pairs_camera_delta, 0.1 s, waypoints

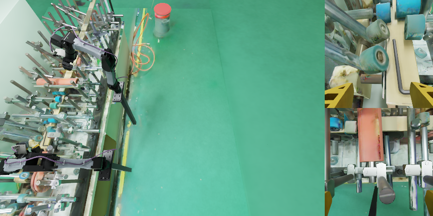R -668 -325 1090, -47 36 80, 3 -90 43, 93. L -901 264 1040, -11 -56 82, 99 1 14, 55. Camera 2034, 0 -42 -91

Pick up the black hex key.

L: position x=+8 y=-2 z=+10 rotation rx=+1.3 ry=+2.3 rz=+1.9 grip=-1
